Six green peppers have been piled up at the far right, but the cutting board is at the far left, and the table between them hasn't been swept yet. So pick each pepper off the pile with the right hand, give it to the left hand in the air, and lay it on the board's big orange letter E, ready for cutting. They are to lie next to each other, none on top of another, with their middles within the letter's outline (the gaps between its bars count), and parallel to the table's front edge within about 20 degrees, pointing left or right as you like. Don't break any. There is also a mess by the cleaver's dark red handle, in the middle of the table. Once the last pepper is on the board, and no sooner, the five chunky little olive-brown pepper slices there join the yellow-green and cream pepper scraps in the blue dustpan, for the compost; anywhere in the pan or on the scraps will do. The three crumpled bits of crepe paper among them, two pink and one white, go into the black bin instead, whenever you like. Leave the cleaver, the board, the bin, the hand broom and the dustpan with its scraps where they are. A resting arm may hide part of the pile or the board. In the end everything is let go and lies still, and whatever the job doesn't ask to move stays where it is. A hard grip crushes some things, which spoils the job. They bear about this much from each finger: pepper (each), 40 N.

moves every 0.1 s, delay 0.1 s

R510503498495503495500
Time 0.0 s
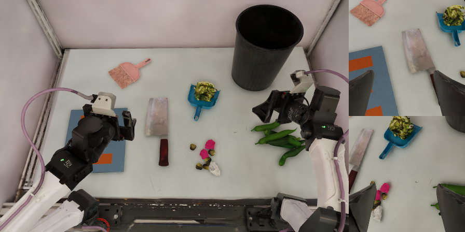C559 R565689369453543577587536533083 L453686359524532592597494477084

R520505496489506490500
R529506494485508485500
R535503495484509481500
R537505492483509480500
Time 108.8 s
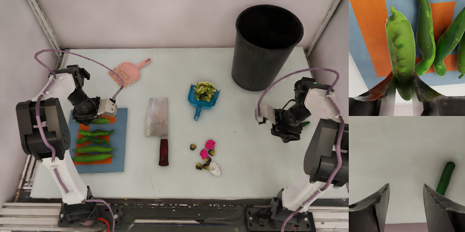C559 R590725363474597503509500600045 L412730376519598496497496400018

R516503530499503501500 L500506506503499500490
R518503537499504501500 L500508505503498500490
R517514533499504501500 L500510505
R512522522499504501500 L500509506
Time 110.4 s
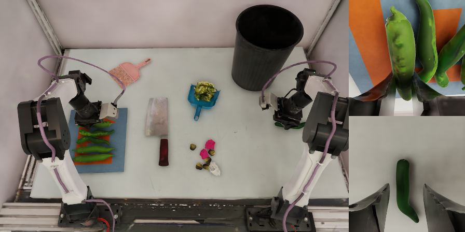C559 R598738381475597504514500599045 L412736376519598498498499400018

R500510497 L500508503
R500509496 L500508503
R500509496 L500507503
R500509496 L500507503
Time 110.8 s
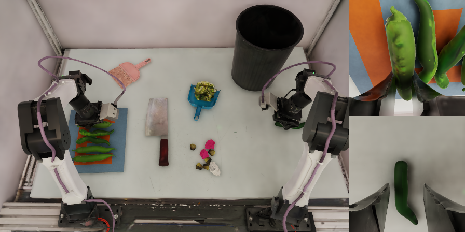C559 R598739381475597505514499599045 L412736376519598499499499400018

R499507496 L500507503
R499505498 L500506502
R499502500 L500505501
hold
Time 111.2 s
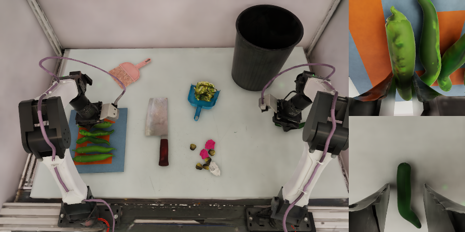C559 R598740380475597504515500599045 L412738376519598498499498400018

hold
R499502499
hold
R499502499
R499501499
R499502499
R499502499
R499501499
R499501499500500500493 L500499500500500500516
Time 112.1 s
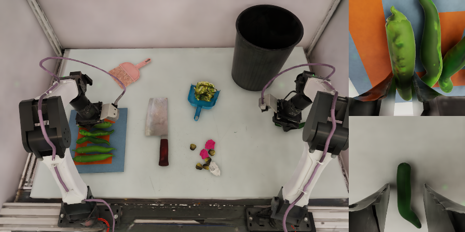C559 R598740380474597504516500599045 L412738376519598498499498400018

R499502499500500500493 L500499500500500500516
R499501499500500500486 L500499501500500500514
R499501497499500500486
R499501497499500501486
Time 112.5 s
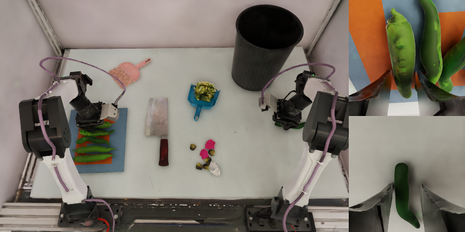C559 R598740381475597505516499599034 L412738376519598498499498400033

R499501497499500501486
R499501497499500501486
R499501497499500501486
R499501497498500501489
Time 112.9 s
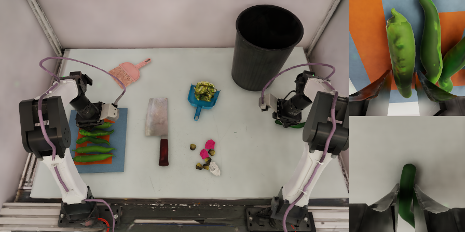C559 R598740381475597506516498599013 L412738376519598498499498400033

R498501496498500501491
R498501496498500501492
R498501496498500501495
R498501496498500501495
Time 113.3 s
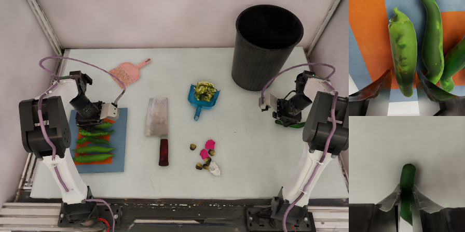C559 R598740381475597506516498599012 L412738377519598499499499400033

R498494496 L500494499
R498487496 L500488499
R498474496 L500477499
R499462497 L500469497
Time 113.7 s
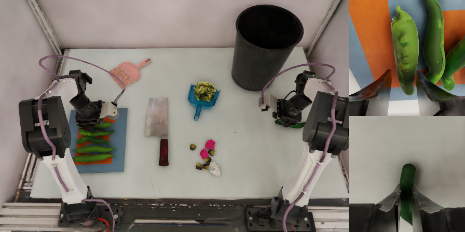C559 R598740380474597504516500599012 L412736378519598499499500400033

R500463503 L500473495
R502467509505500499490 L501480493
R502474509506500498490 L501487491
R502476510506500498490 L501489493
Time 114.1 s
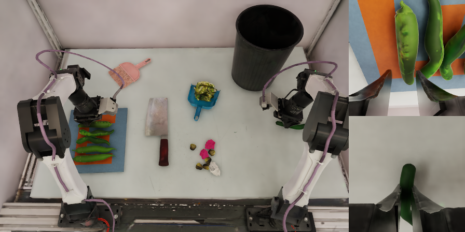C559 R597737377473596498516507598012 L412732378519598498499498400033

R503477512507500498490 L500489495
R503477513508500498490 L500489496
R503478513508500498490 L500490497
R502483510506500498490 L500493498
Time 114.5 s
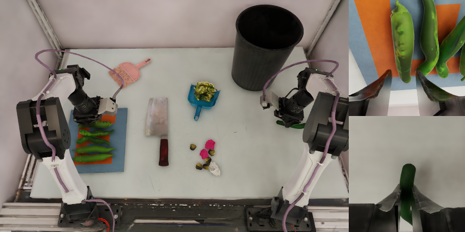C559 R598733379474596501516503599012 L412729377519598499499499400033

R501492506503500499490 L500498498
L500502498
R500505499 L500503499
R500505498 L500503500
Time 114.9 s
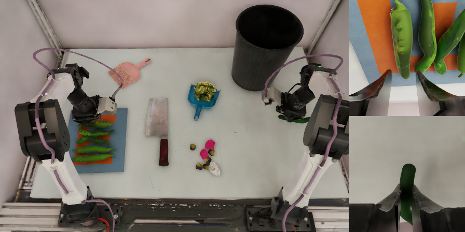C559 R598730380475597505516499599012 L412728377519598499499499400033

R500505499 L500503500
R499505499 L500503500
R499505499 L500503499
R500505499 L500503499
R500505498 L500503500
R500505499 L500503500
R500504499 L500503500
R500504499 L500503500
R500502499 L500502500
L500502500
L500502500
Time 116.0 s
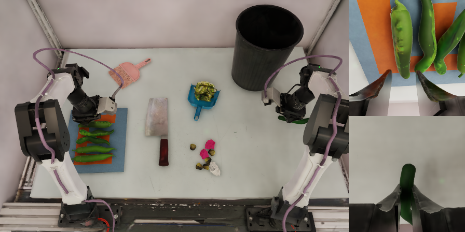C559 R598731380474597504517500599012 L412728377519598499499499400033

L500502500
R494485498 L506489498497496494527
R487470497 L513475497495492487527
R476461495500500501490 L521468495493490483520
R466453497501500502490 L527465494493488481500
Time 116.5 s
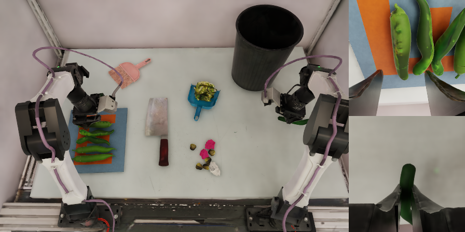C559 R597730379474596502517503598012 L414726377524597498501497400059

R463451497502501502490 L529471488492489481500
R460455495500505509490 L536475483490487480500
R460461493497509515490 L541475484489486478500
R469470493497509515490 L534479488492488482500
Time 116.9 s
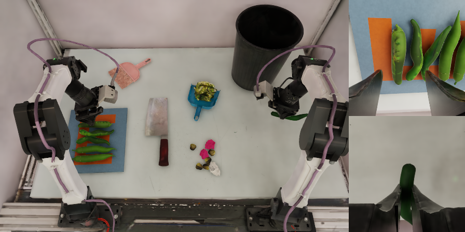C559 R588720379471596501518504598012 L422719375539592495510490401059

R465472493496509517490 L540477490493488481500
R460473492495510520490 L543476490493488479500
R464475494497508517490 L537478492494490482500
R460474495496508519490 L541477490494489481500
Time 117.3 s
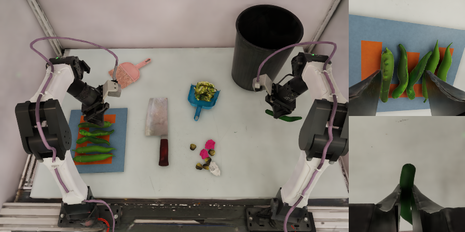C559 R579715377456590500527513595012 L433716373555583493519479404059

R457474494495509521490 L544476488493487479500
R463475496497508518490 L537478489495489482500
R459475496496509520490 L540475492496488481500
R457474496496510521490 L543474495498487480500
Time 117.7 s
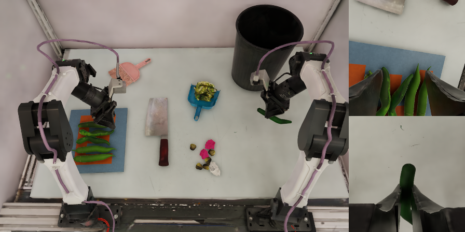C559 R572712375445584499532522592012 L442714369566575491524468408059

R462476496497508519490 L537476497499488482500
R458476494496508520490 L541476497499488480500
R456475493496509522490 L543474501499486479500
R462477494497508519490 L536477502500489482500
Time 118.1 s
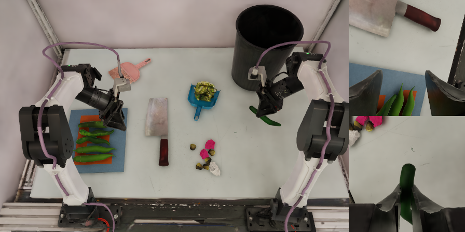C559 R562709374432573499536535586012 L453711365578563495529457414059

R459474497499509520490 L540475503499488480500
R457472500499510522490 L543473505500487478500
R463475500501508519490 L536476504500489481500
R460474502500509521490 L540473506500489479500
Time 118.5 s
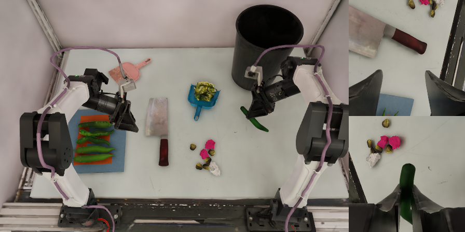C559 R552707372421562501538547580012 L464710362586552499532447422059

R458473504500510523490 L543470512501487477500
R464475504501509520490 L536474510501489480500
R460473505501509521490 L540471511502489479500
R458471507501510523490 L543465518503488477500
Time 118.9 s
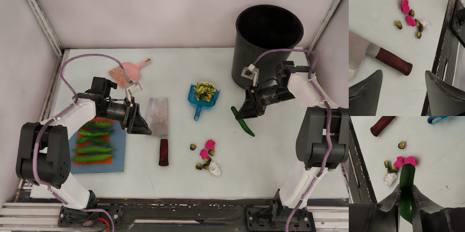C559 R544705370414550506538557573012 L475710361591540507533437429059

R464473507502508520490 L535469515504490480500
R461471509502508522490 L539466516504489478500
R460468513503509523490 L542462519504487477500
R466472510503507520490 L534465518506489480500
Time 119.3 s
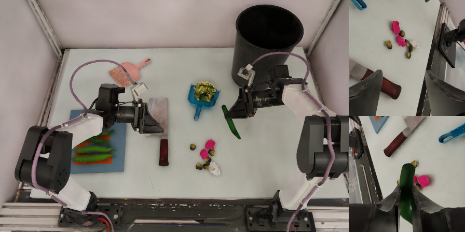C559 R535704370409539512537566565012 L484709361595528513530429436059

R463468512504507522490 L538466521504487479500
R460463516505508524490 L539469525503484478500
R467466513506506520490 L531472522504486481500
R465464512506506521490 L534472522505487483500
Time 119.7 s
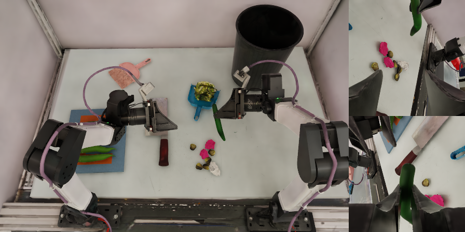C559 R526704371406526520533576556012 L496707363597516520525422443059

R466464513507507520490 L532468525507488485500
R468468514507508519490 L534469526508489487500
R477475513506508514490 L528470523508491489500
R479476513507507511490 L515469522509492491500
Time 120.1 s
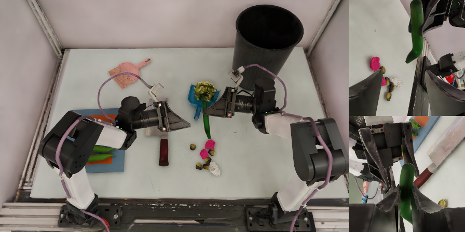C559 R517700372404512524523582552012 L506707364596509526522418448059

R481476513508506509490 L505471519510493492500
R480480512508505507490 L502474517509494493500
R481485511507504506490 L502476515509495494500
R484485511508504505490 L501477513509496495500
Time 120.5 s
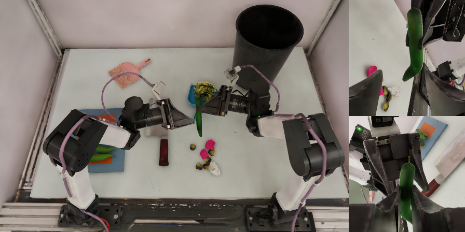C559 R511698373404506527519585550012 L508705367595506530521417448059

R486483511509504505490 L502478513509497495500
R487482511509504505490 L501479511509497495500
R487481511509503505490 L500484508507498496500
R486481511509503505490 L499492504504498498500
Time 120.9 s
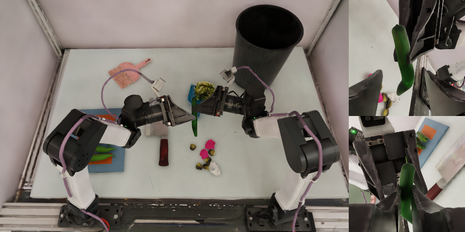C559 R508698374404505528519586548012 L509701369595501531519420444059

R489481511510503504490 L499497502
R491480510510503504490
R494480509511503504490
R495480509511502503490
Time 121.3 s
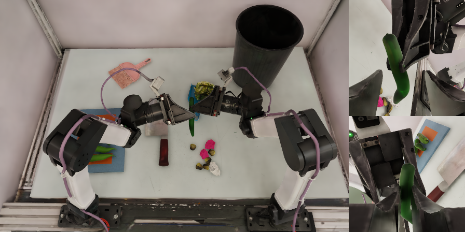C559 R507699375405504529518586547012 L509699370595499532519421442059

R495481509510502503490
R495482508510502503490
R496483507509501503490
R497488504507501502490
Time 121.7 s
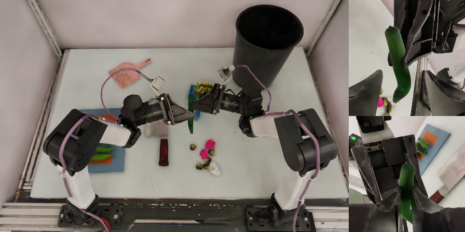C559 R506696376405501531517584551012 L509699370595499532519421442059

R499493502504501501490
R500498501
hold
hold
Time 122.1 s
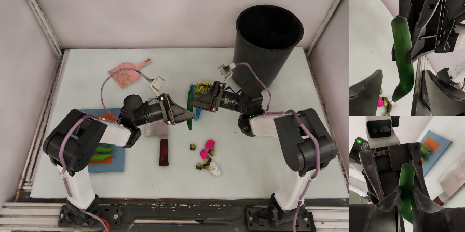C559 R505694377405498532517582555012 L509699370595499532519421442059

hold
hold
hold
hold
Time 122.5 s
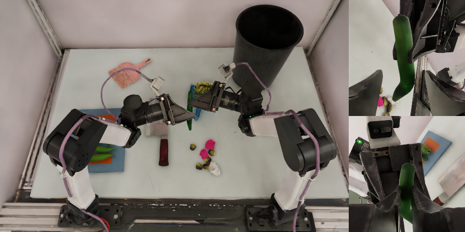C559 R505694377405498532517582555012 L509700370595500532519421442059

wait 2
L501497499500500500493
L502497498500500500493
L502496499501500500486
L501497499501500500486
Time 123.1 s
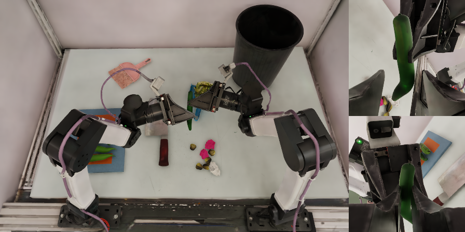C559 R505694377405498532517582555012 L509700369595500532520420443052

L501498499501500500486
L501499499500501500486
L501499499500500500486
L501499499500500500486
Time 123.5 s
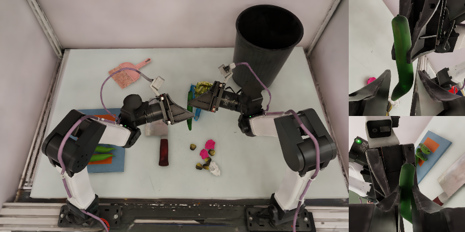C559 R505694377405498532517582555011 L509699369595500533520420443030

L501498500501500500486
L501499499501501500486
L501499499500501500488
L501500500500500500490
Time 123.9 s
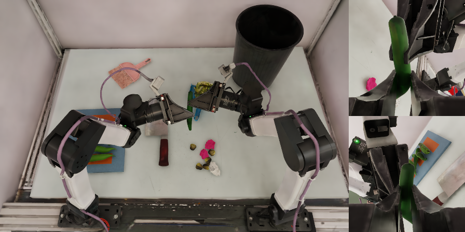C559 R505694377405499532517582554011 L509699369595500533520421442013

L501500500500500500492
L501500501500500500493
L501501500500500500495
R500500499500499500540 L501501500500500500495
R500500499500499500540
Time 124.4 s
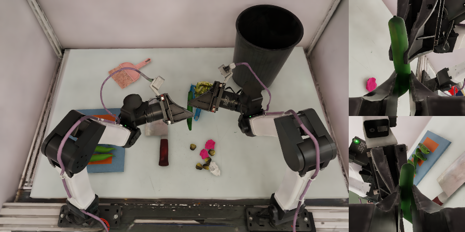C559 R505694377405499532517582554013 L509699369595500533520421442011

R500500499500500500539
R500500500500500500507
hold
hold
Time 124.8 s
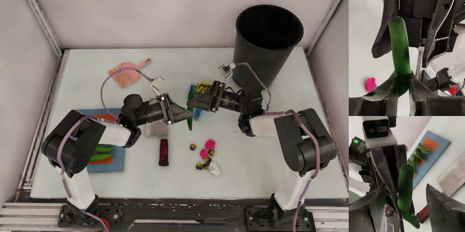C559 R505694377405499532517582554054 L509699369595500532520421442011

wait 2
R510501496499501497500 L485502497501502503490
R521501493497502494500 L471502493502504506490
R521501492497502494500 L470502492502504506490
R522502492496504490500 L460504490503506511490
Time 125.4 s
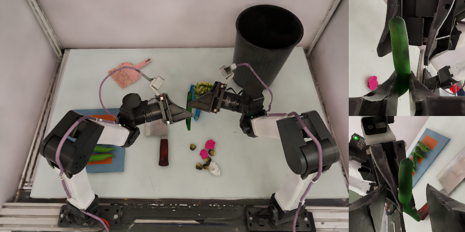C559 R508694376406501533520582553054 L506698369595501532521422440011

R520509492493505486500 L458509487503510516490
R517515491491504485500 L462515485501511516490
R519517491490506483500 L458516487501512518490
R521520493489508481500 L458517488501514519490
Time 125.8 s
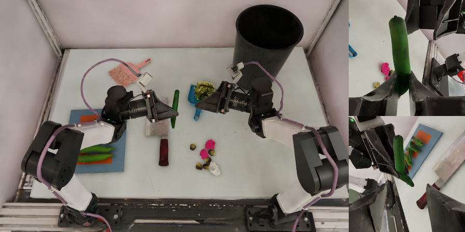C559 R514692372407513535530581550054 L494698369595511528528430434011

R519518497490508483500 L463516488500513517490
R519515497491508482500 L459515488500513518490
R520515496492508481500 L457517484500515519490
R518515496492507483500 L462516484498514516490
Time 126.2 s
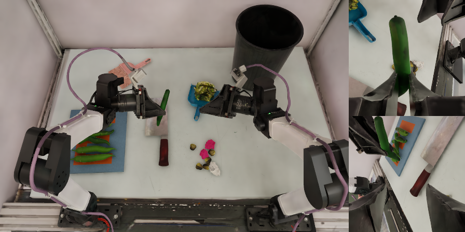C559 R518696370414531540546580539054 L483699371594528522534441427011

R517516494492508482500 L458517485498514516490
R515518494492508480500 L457524482496514517490
R513517495493507482500 L463524481494513514490
R509518494493507482500 L459521484495512515490
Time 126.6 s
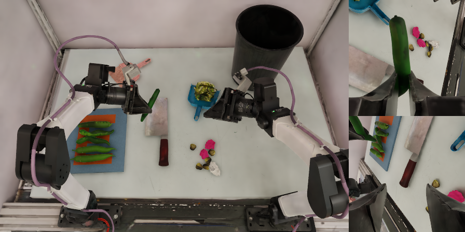C559 R523701368423547543561574529054 L471701374589542516536453419011

R505520493493507481500 L457519486496513517490
R502516494494506483500 L463516488496511515490
R501516496494507482500 L459516490496511516490
R501516497494508481500 L458517488496511517490
